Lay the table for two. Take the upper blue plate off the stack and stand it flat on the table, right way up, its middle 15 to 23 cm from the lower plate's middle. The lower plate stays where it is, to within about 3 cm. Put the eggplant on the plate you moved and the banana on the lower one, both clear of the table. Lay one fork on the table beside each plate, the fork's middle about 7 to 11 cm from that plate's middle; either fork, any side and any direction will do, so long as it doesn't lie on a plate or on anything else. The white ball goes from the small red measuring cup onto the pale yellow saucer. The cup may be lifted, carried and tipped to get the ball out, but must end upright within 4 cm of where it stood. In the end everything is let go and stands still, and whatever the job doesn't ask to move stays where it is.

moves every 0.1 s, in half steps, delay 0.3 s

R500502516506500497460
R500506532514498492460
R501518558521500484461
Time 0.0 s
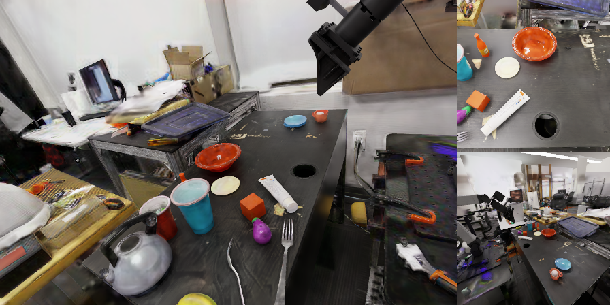C528 R546542384437567539552500585074

R501530582523502476483
R503542597523504472500
R506548601525506469500
R507546599525504469500
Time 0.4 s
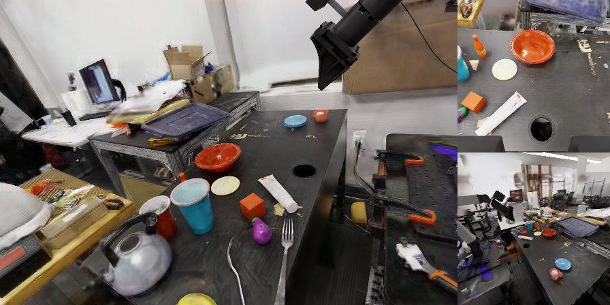C528 R545542387437566541551495586019

R507542599525504469500
R508540602524506470500
R510542601525506469500
R511542599525506469500
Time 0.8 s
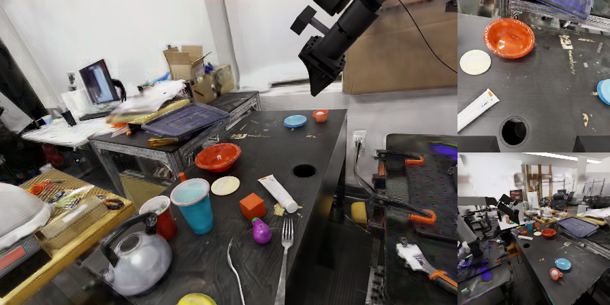C528 R545549400448570549551480583021

R511544599525506469500
R511544599524506468500
R511542599524506468500
R511542599524506468500
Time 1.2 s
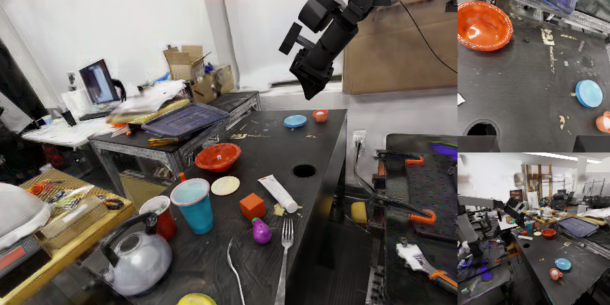C528 R546555414459571558550465579021

R514542599524506468500
R515542597524508468500
R517544598522508467500
R517546598523508465500
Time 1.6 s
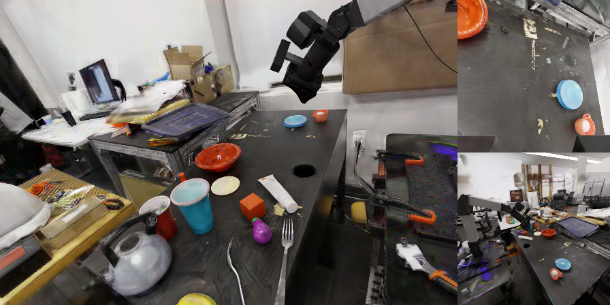C528 R546561427469569565546450574021

R517546593522506467500
R518546592523506465500
R520548593521506464500
R518546592520508465500
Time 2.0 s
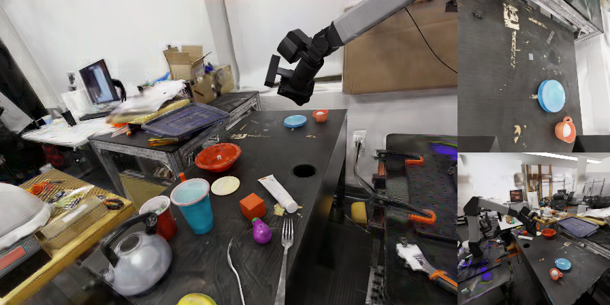C528 R547567441481565573540437567021

R520546593520508465500
R521548591520508463500
R521548587518508464500
R522554585517508463500
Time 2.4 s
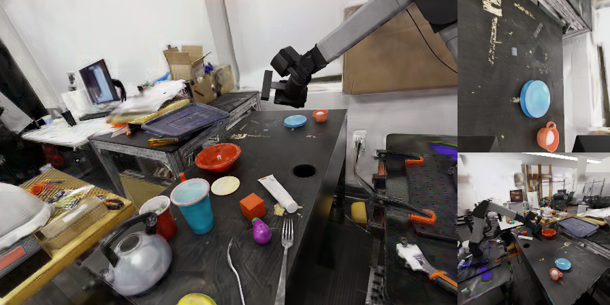C528 R547573454491560580532426559021

R524556581517508463500
R524556577514508464500
R522544553510506471500
R519546539504504477500
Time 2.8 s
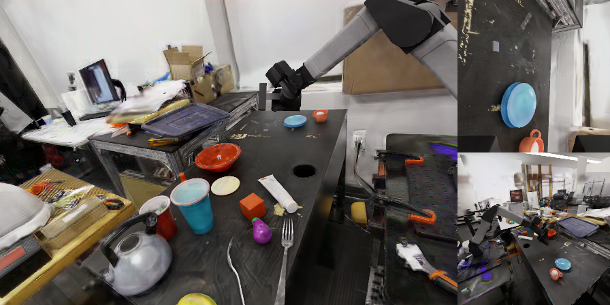C528 R548579467501552585523417550021

R515546530501504482500
R511552529499504486500
R516554521496504486500
R518558513494504487500
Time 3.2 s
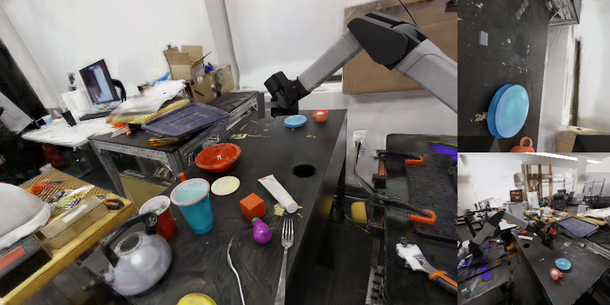C528 R549583475508547588515412545021

R518556508494504487500
R516554509494504490500
R517554507494504490500
R517552507494504490500
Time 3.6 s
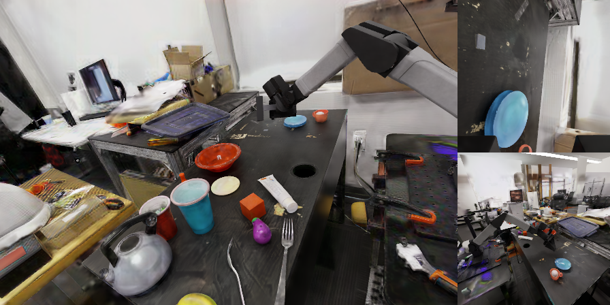C528 R548586478509545589514411544021

R517552507494504490500
R516552509494504490500
R518548506494504490500
R519546504494504490500
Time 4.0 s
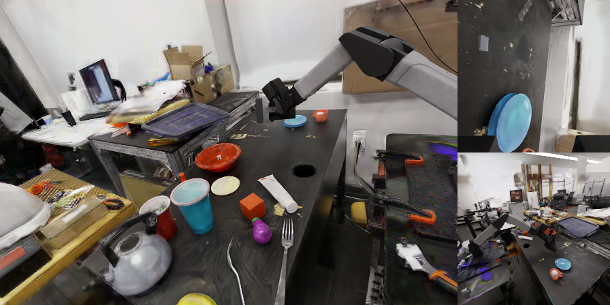C528 R547589480509545589514411544021

R521542500494504490500
R521542500494504490500
R521542500493504491500
R521542500493504491500
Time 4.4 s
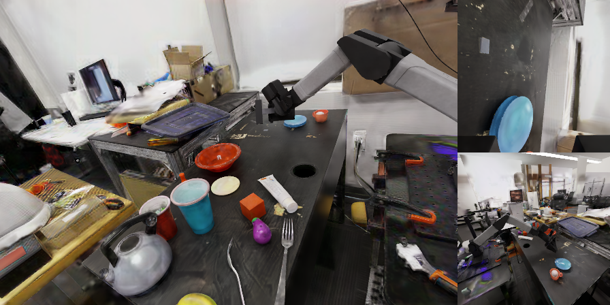C528 R547590480509545589514411544021

R519538499493502491500
R513526498495502493500
R505510499
R499500497
R498498496
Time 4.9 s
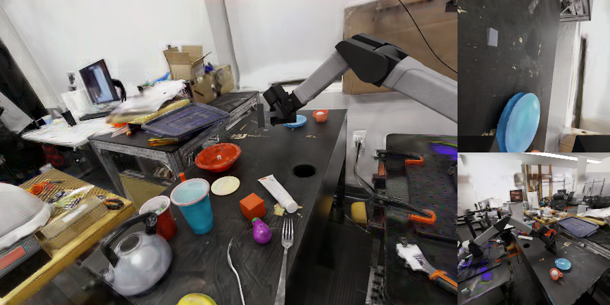C528 R549594481512547588512412545021

R498498496
R497498498
R497498498
R497498498
R497498498
hold
R504518500497500498500
R511536504493502496500
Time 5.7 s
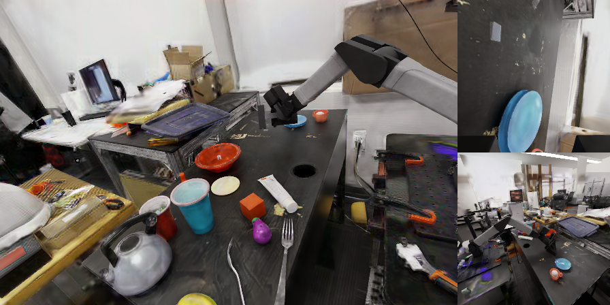C528 R550595481513547587511412546021

R517544510493502496500
R522550513493504496500
R523546511493504496500
R519538511497504498500
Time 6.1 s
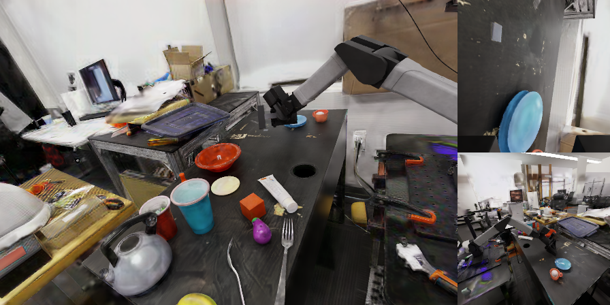C528 R549596481513547587511412546021

R512528507
R506522506
R504520505498500499500
R504522505
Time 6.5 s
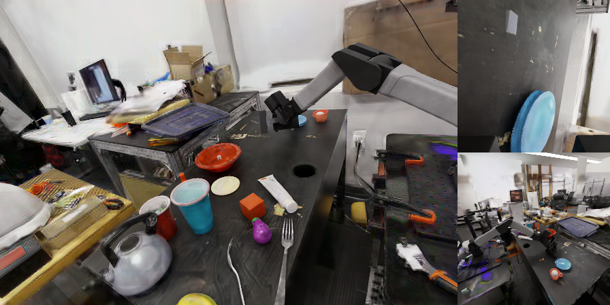C528 R552602482516549586510413548021

R505524503
R505526503
R505526503
R506526506497502501500
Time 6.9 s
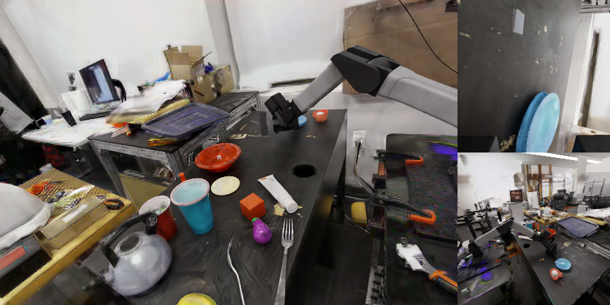C528 R552604483516550585509413549021

R505524507
R507524509499502502500
R510522506
R511522504
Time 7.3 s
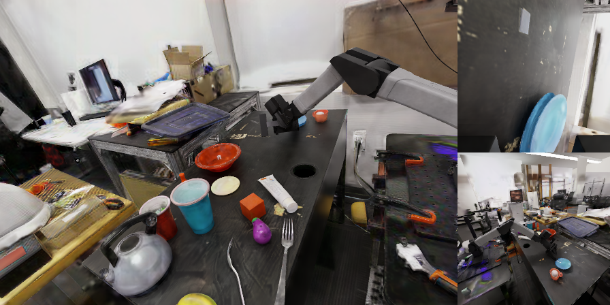C528 R551605483516549585509413549021

R511522504
R512522503
R512522503497502501479
R513522501497502501479
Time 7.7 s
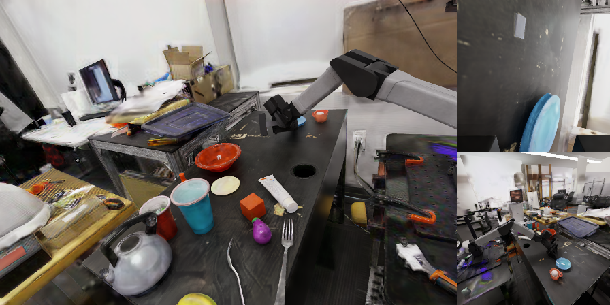C528 R551605484516549586510413548021

R513522501497502501492
R511518502
R507516500
R503514499
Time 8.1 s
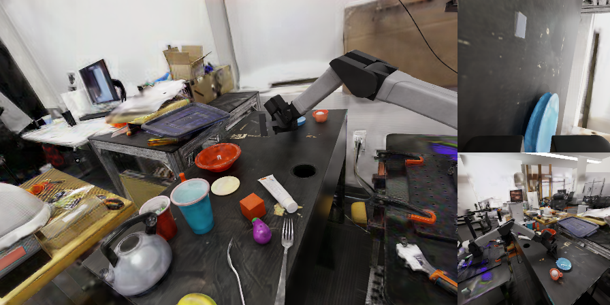C528 R551605484516549586510413548001

R497500501
R496488502502498504499
R496466502504498505499
R496446502508498507499
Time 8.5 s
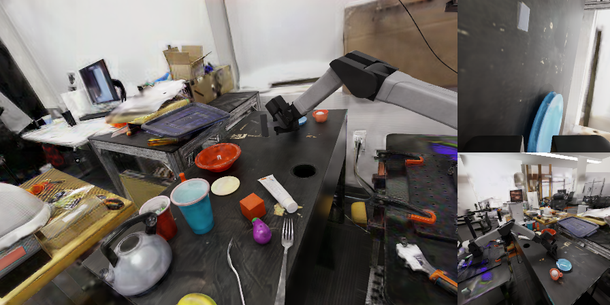C528 R553606485517549585510413548001

R497430501508498507499
R499412497508498510499
R498408499508498510499
R495404501510498511499
R491412504510498511499
R490424501508498510499
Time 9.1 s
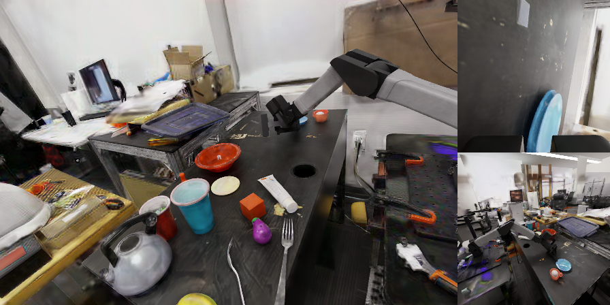C528 R554605484518549585509413549001

R490436501508498507500
R491440499508498507500
R491440499508498507500
R491440499506498506500
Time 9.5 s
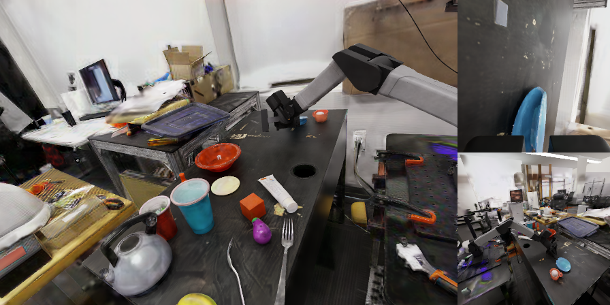C528 R554601484517548586511412547000

R490442501508498507500
R489448503508498507500
R490464501504498505500
R491488499
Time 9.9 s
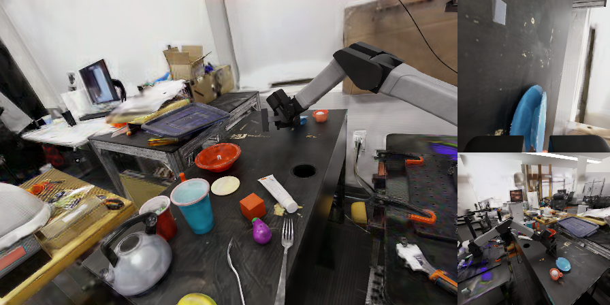C528 R554599484517548586511412547000

R494508499
R497516498
R498514499
R498514499
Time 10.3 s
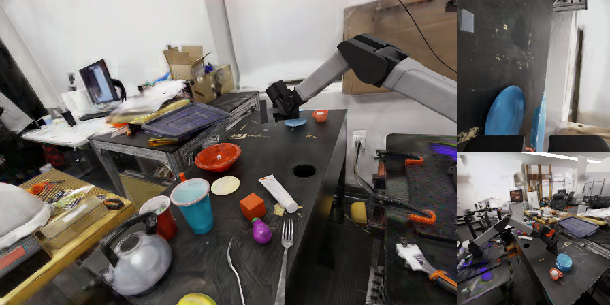C528 R553592485516545588513411544000

R499514497
R501512498
R501512498
R503512499
R500512500
R500510500
R500510500
R500510500
R500508500
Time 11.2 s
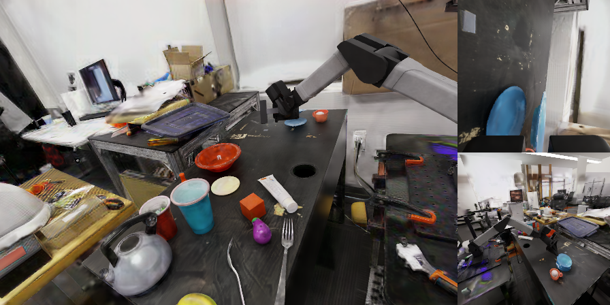C528 R553592485515546587513411544000

R500508500
R499504502
hold
hold
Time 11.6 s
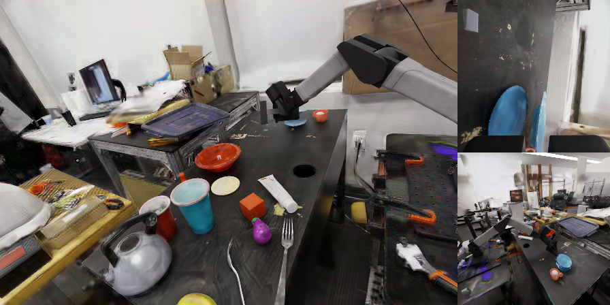C528 R553593485515546587513412545000

R498494503
R498492503
R499494502
R499496502
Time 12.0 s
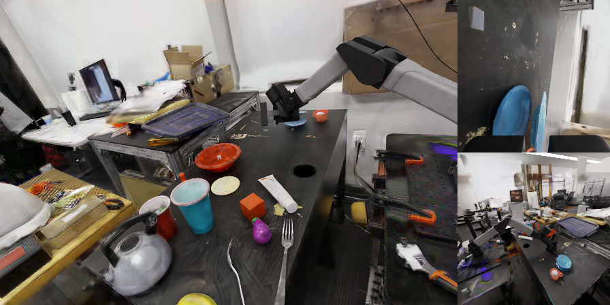C528 R554594484516547587513412545000

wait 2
R494478506508498507500
R487458511513496510500
R477436496520488514500
R468416479527480518500
R470420448522472513500
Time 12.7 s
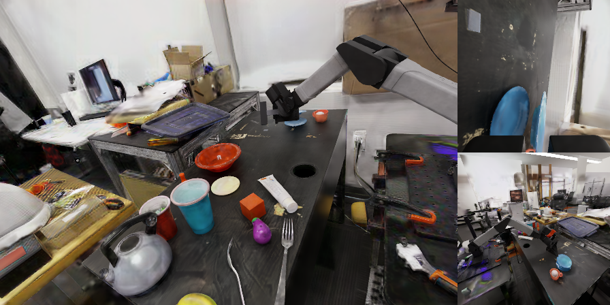C528 R553594485515546587513412545000

R465416433520466509500
R464414428519464507500
R465424426519464507500
R470438425518466506500
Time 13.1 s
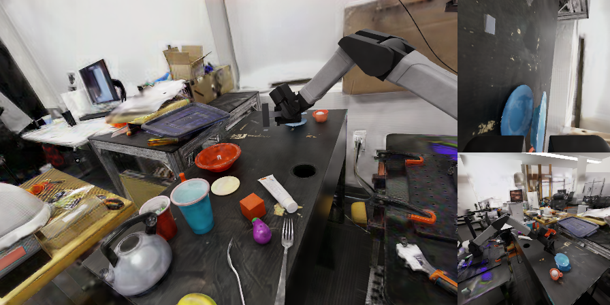C528 R552594479508545589512411544000

R474448422516466505500
R477456421514466504500
R478458420513466505500
R476460419515466506500
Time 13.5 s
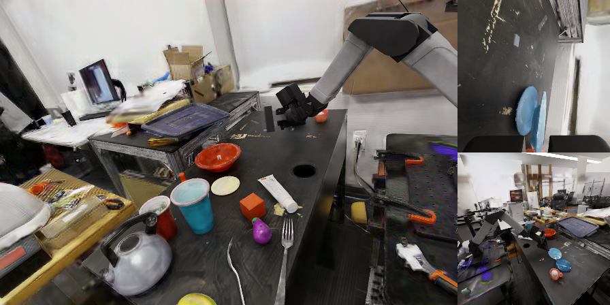C528 R549591465493544590505410544000

R478468422513468505500
R480478423512470503500
R483484430511472502500
R487474451510480503500
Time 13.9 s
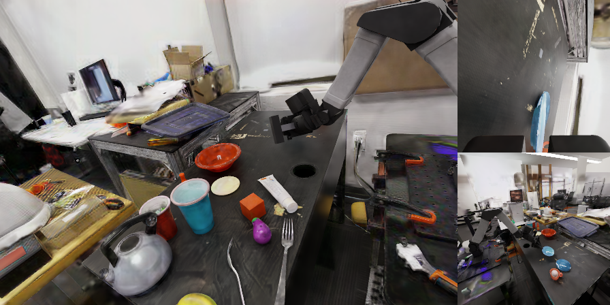C528 R547594451480545587496411545000

R492480474508486502500
R495482493506492501500
R499492497504496500500
R503504495502496497500
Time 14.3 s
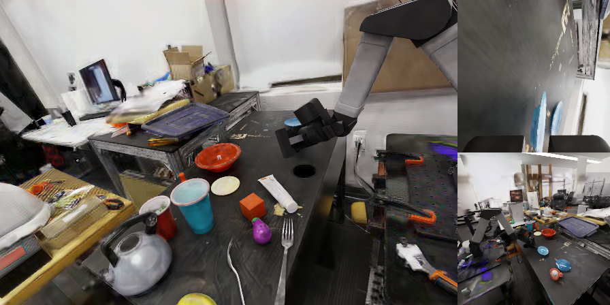C528 R545599440471548583488412546000

R505506496
R504512498500498496500
R503514499
R502514501500498496500
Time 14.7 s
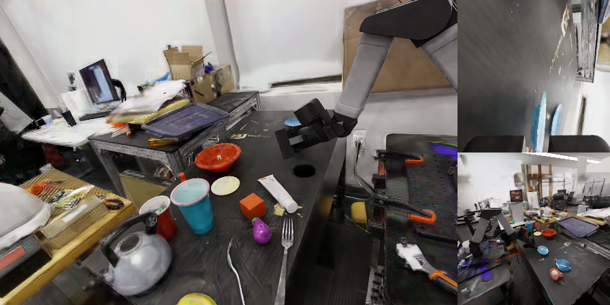C528 R545599440470547583487412546000

R498508503
R495506504
R496510502502498497500
R500510500
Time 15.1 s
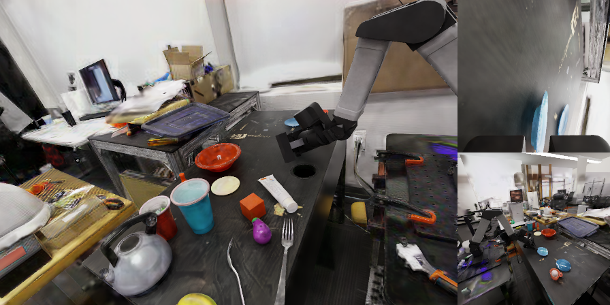C528 R545602440471549582486413547000

R503506499
hold
hold
hold
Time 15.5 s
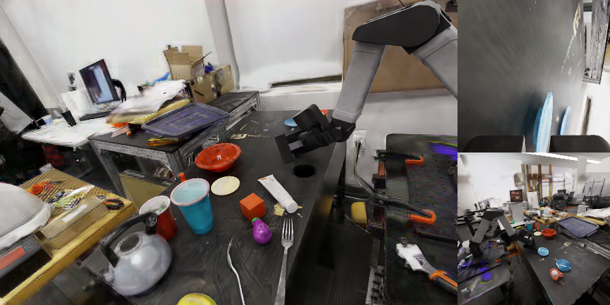C528 R545604440471549582485413547000

R503502499502498497534
R503502499499498497534
R501500498501498498527
R501498498500500500505
hold
